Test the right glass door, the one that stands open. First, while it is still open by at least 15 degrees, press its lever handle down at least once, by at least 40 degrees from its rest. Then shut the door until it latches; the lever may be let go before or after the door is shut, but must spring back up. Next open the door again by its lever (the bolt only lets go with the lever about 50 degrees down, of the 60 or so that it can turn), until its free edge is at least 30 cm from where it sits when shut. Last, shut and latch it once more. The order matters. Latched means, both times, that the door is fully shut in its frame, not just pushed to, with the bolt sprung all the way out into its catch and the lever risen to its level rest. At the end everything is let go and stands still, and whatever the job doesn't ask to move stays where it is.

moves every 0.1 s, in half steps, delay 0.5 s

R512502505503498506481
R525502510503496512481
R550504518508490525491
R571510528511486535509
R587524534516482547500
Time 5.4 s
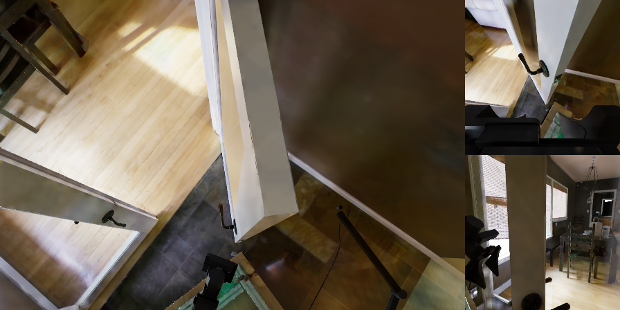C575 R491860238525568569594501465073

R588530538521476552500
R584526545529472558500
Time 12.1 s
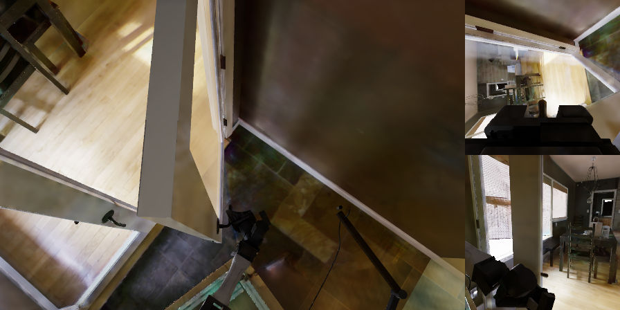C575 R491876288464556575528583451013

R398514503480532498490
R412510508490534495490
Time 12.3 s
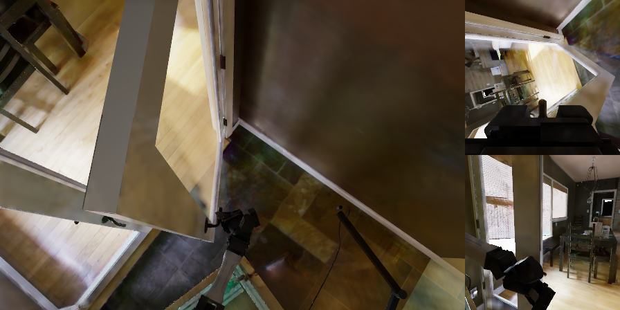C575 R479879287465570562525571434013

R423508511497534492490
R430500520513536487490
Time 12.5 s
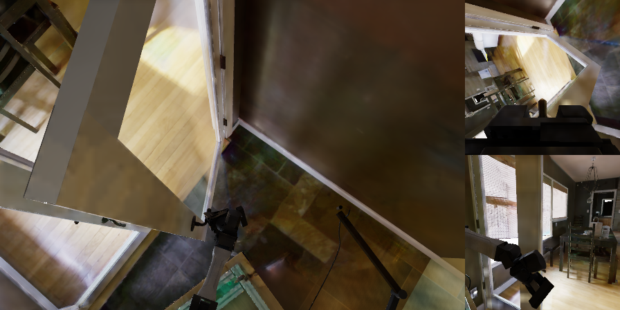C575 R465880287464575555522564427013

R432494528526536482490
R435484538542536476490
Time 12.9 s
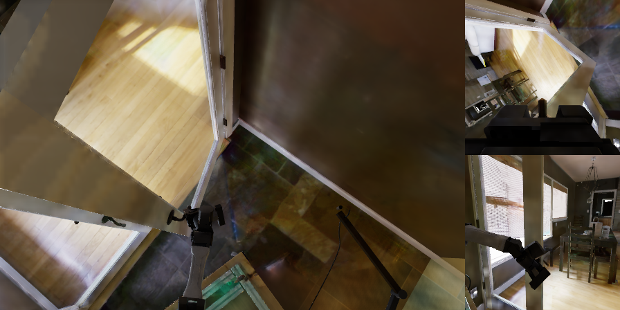C575 R445880292470575559514565425013

R428460551571530463490
R432458546569526462490
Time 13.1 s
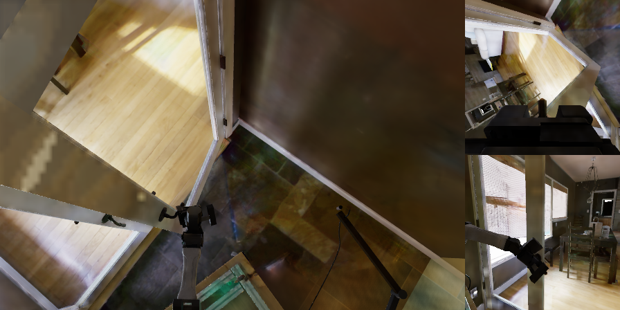C575 R438879296477570568513571431013

R434456542567522462490
R441464535553518467490
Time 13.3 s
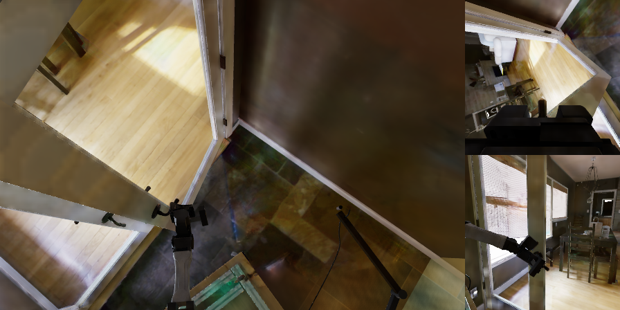C575 R432876300488559580514580442013

R450470529544514472490
R460484522524512480490
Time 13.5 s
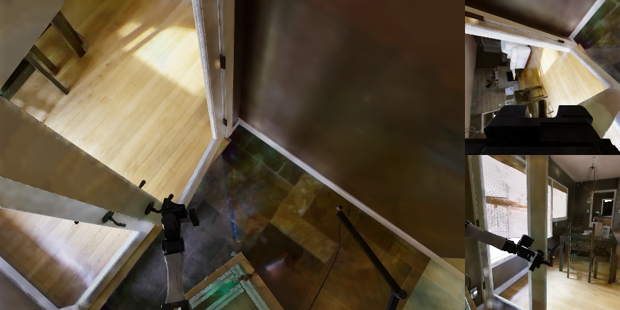C575 R426873304500543590518589458013

R464494519509512485490
R462496522503510488490
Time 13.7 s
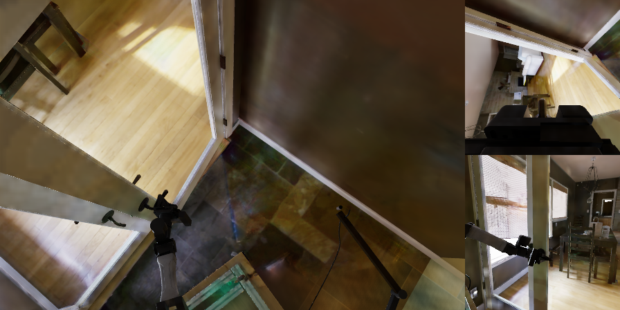C575 R420869308508526596525593473013

R458496526499508490490
R454496528497504490490
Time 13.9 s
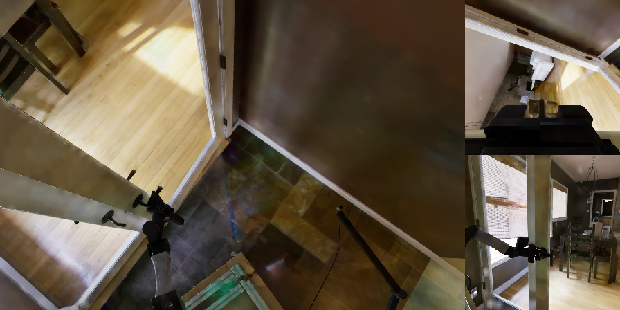C575 R415866311512510599531594486013

R452496528497502490490
R452496528495500490490
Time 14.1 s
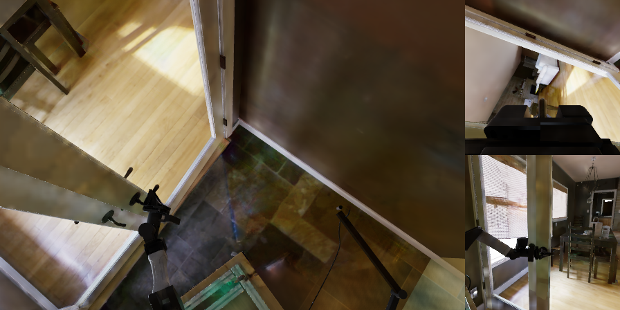C575 R414866312517506598531594489013

R452496528495498490490
R458496526495494492490
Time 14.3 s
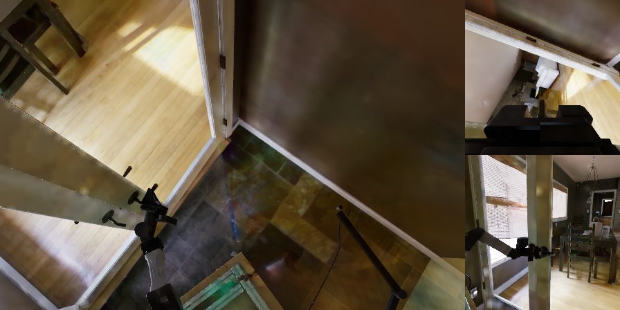C575 R411866314521505598531594489013

R466496519495494492490
R475496514495492492490
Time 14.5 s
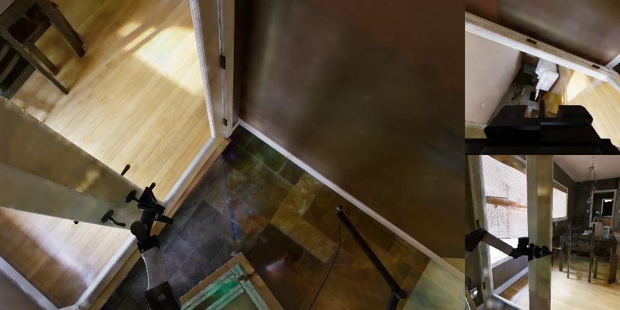C575 R409866315525504597531594488013

R477496512495490492490
R477496512495488492490
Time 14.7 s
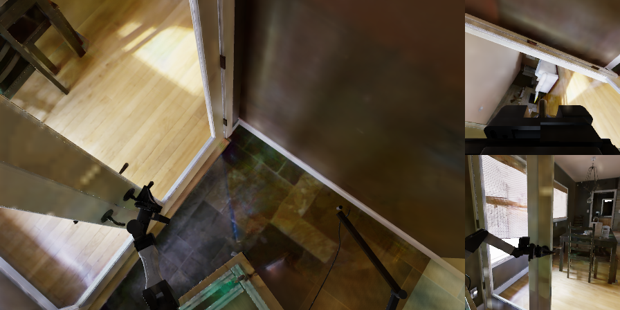C575 R407866317527504596531594487013

R477496512495488492490
R477496512495488492490
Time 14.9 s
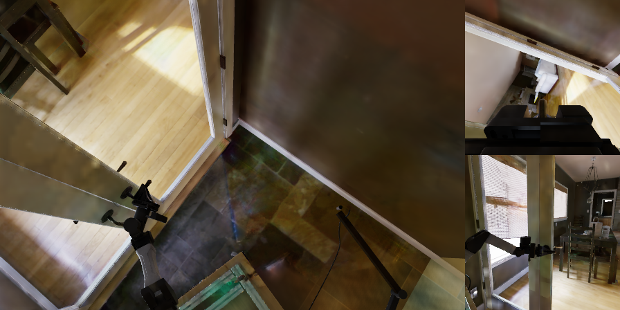C575 R405866318528504596531594487013

R477496512495488492490
R477496512495488492490
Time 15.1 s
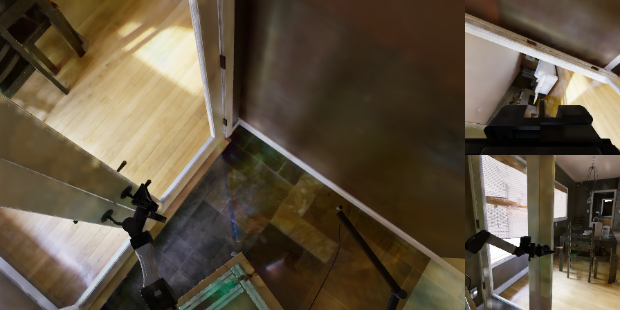C575 R405866318530504595531594486013

R477496512495488492490
R486498505493486495490
R498500498492484497490
R500500496490480499523
R497502494488478499523
R495502492486470499521
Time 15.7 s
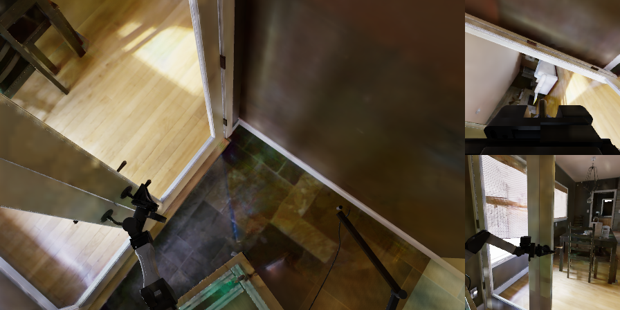C575 R405866318530504595532594486013

R503492492486470499500
R515484493486468501500
R519476492486466501500
R515474491486468501464
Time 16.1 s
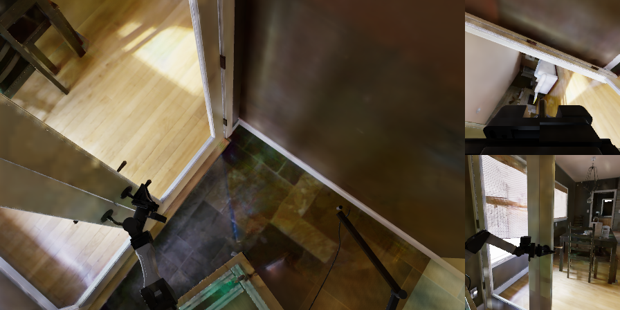C575 R404868318526505596532594486035

R509478487486470501464
R505490486486480497479
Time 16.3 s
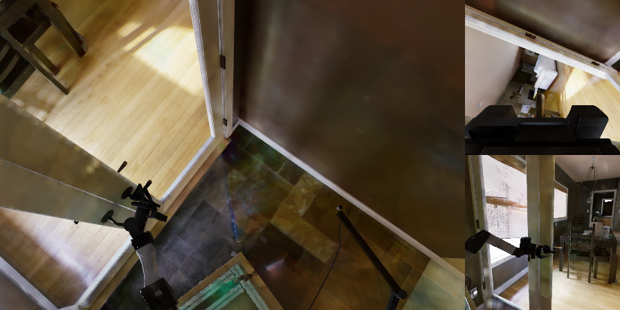C575 R403870317519508598533593486036

R507498487488486497487
R509502489482490500487
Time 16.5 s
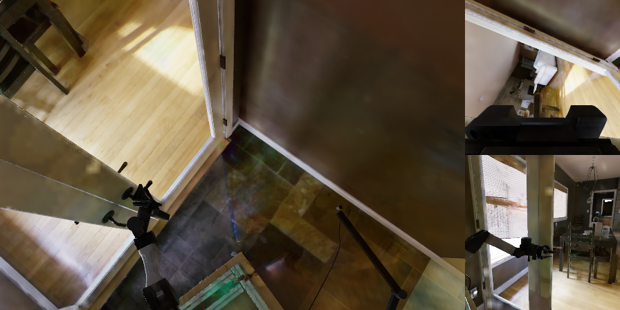C575 R404870318513510599532594486036

R509506489478490504487
R509518487463492515490
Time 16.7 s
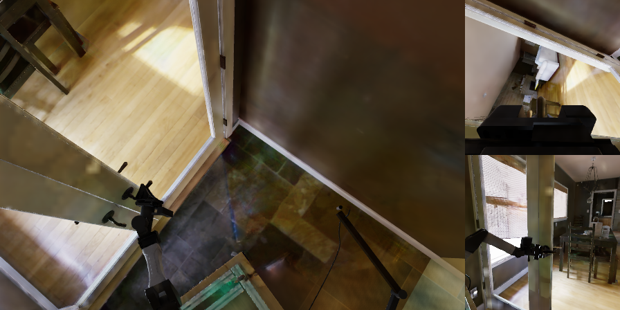C575 R405867318507510599532594488013

R507530487450494525490
R505544484435494536490
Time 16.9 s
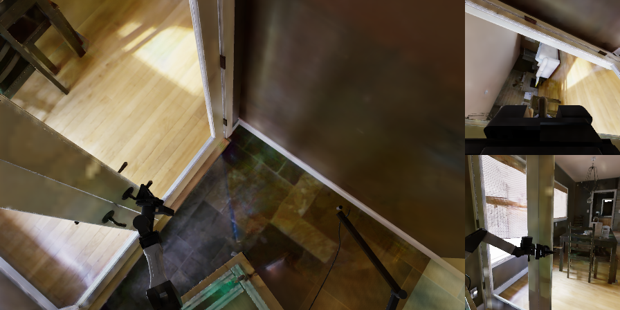C575 R404867318504511599532594488013

R504552478424494545490
R499562470414494552490
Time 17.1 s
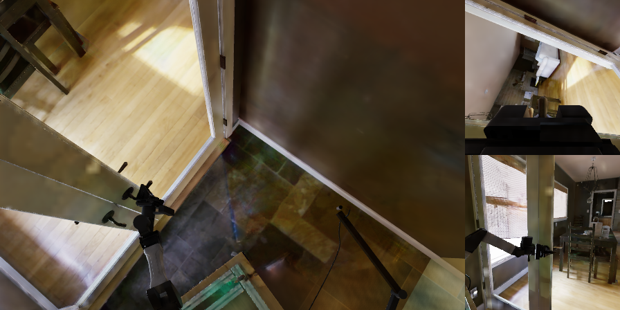C575 R404867317503511599531594488013

R493564466411494558490
R488562461413494562490
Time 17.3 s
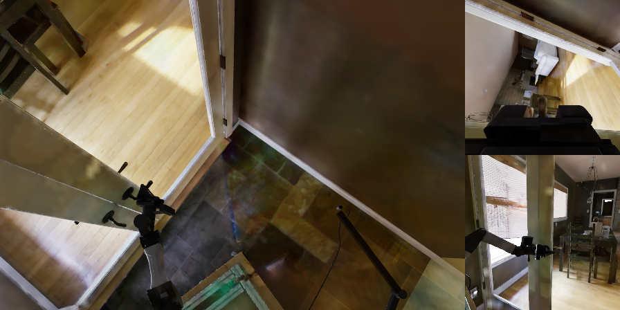C575 R404868317502518598526595482013

R486558455413496564490
R488550451421496557490
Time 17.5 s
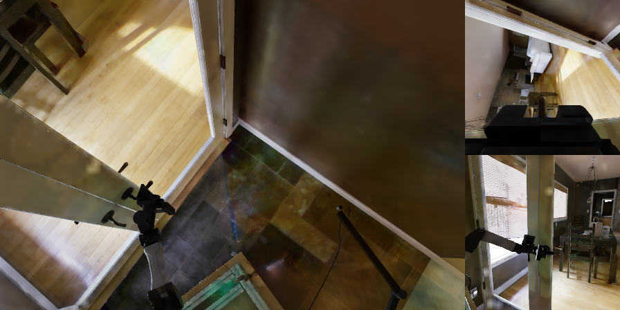C575 R404871317499532595518593469013

R488544451428498553490
R494534456443498541490
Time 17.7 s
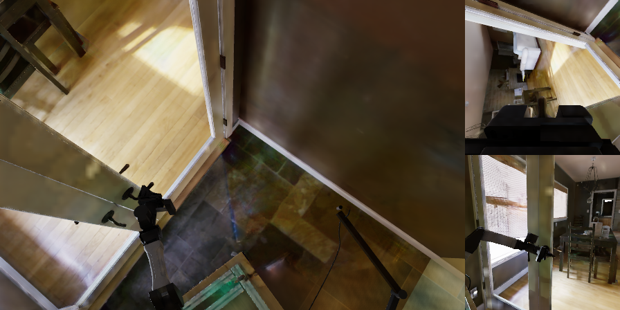C575 R403874316494548587509587452013

R496528460455498532490
R508522459464496523490
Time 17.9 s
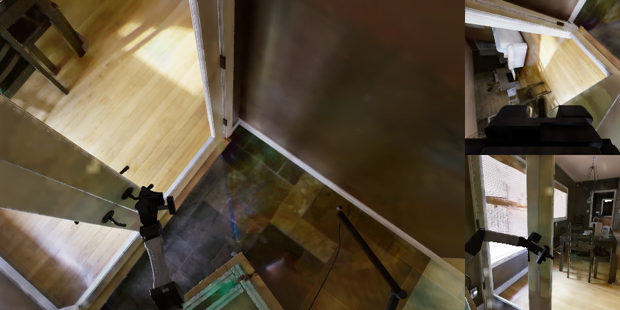C575 R402877315487561578498578438013

R520520458469496517490
R540520448473492512490
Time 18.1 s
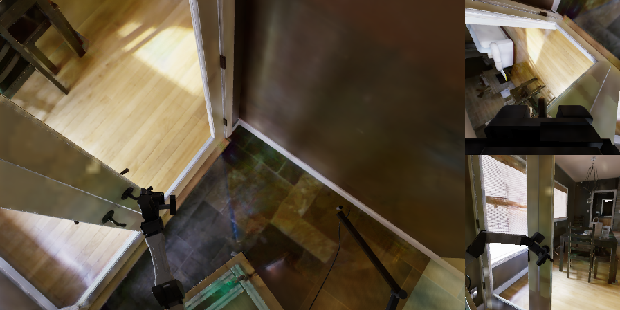C575 R401880313480570569490568428013

R557520439475488510490
R588520424476484504490
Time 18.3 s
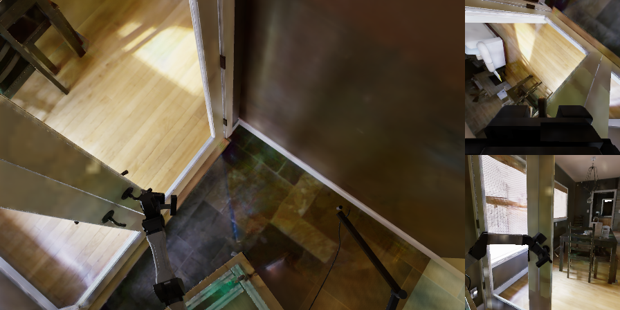C575 R400881312475573564486562423013

R612520410476480498490
R640518405483478489490
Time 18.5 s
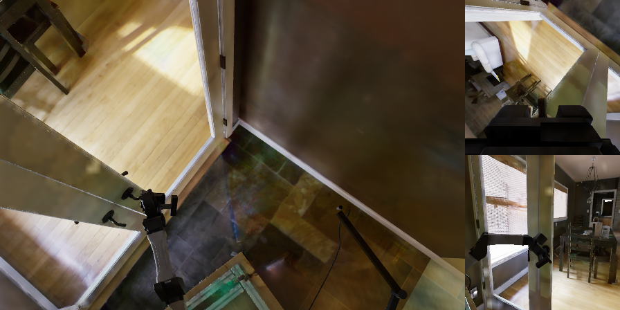C575 R400881312473574562484560422013

R660516405490476483490
R673508416508476473490
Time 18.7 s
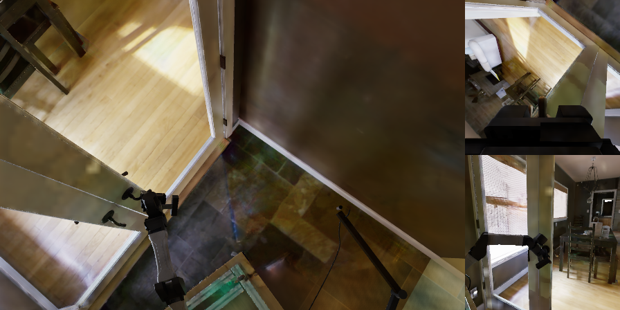C575 R400881311468572562484560422013

R676500428523476468490
R676490444539478464490
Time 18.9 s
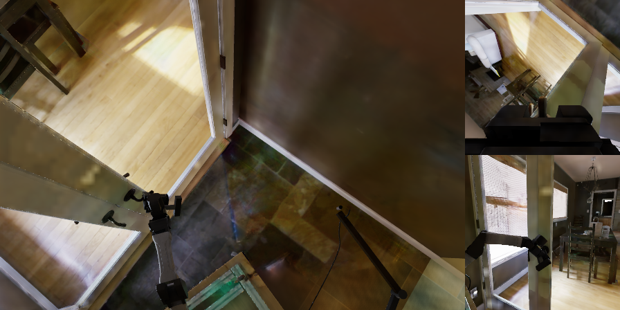C575 R405881308463570561486560422013

R673482456551478463490
R664472467561480464490
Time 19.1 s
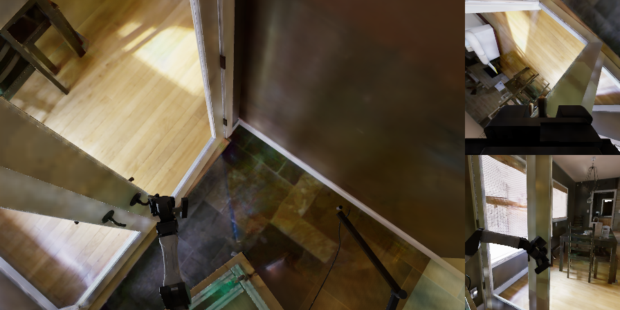C575 R413880303461570560491562422013

R658466476569480466490
R643462481572482469490
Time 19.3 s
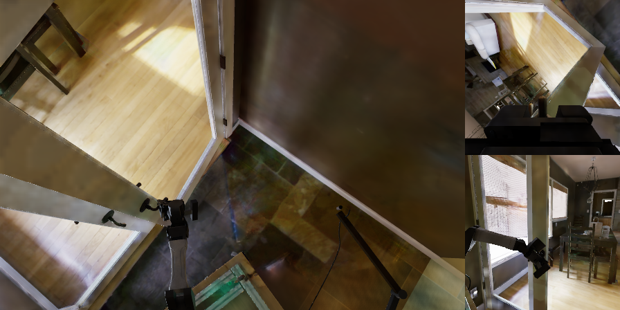C575 R425879299460567562500568427013

R629458486572482471490
R608460490566486476490
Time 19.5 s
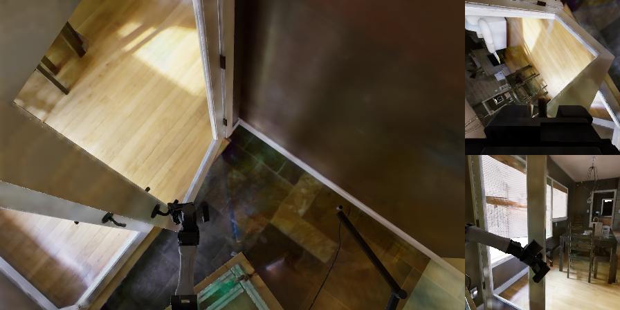C575 R437878296461561569510577437013

R590464492558490479490
R564470494545492484490
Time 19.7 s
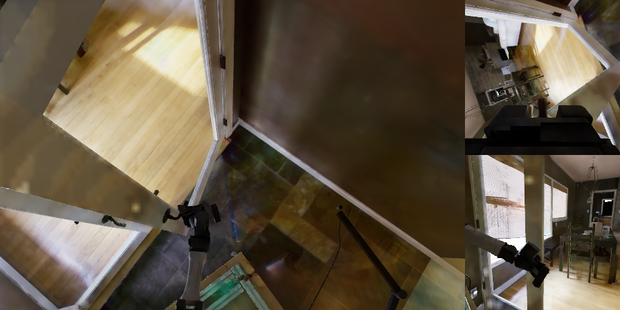C575 R449875294461551577519586453013

R542476498533494489490
R522484500520496496490
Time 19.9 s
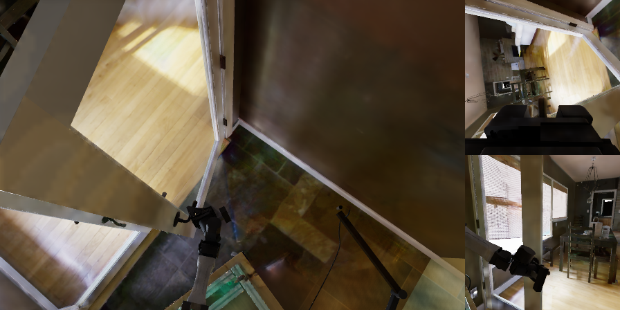C575 R458872293458537583525592471013

R514490501512498499490
R506494501
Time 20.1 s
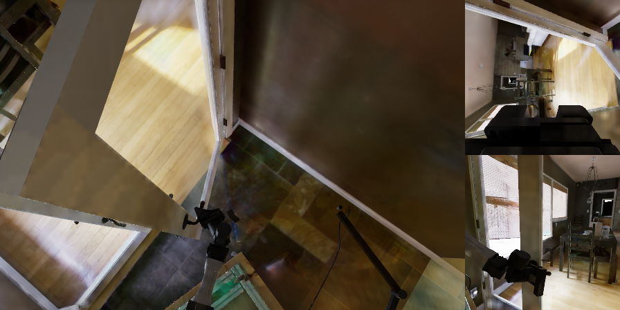C575 R466869292458526587530594486013

R506496503
R506496503
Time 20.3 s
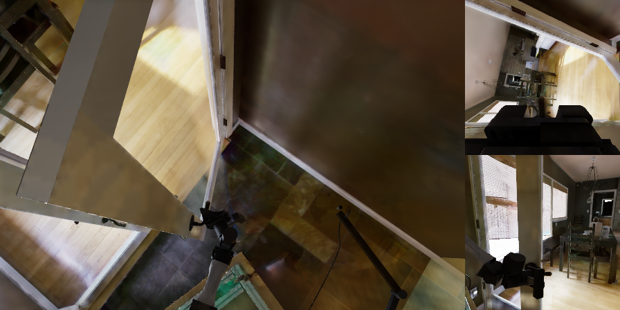C575 R471868291457519588534594496013

R506494503
R506494503
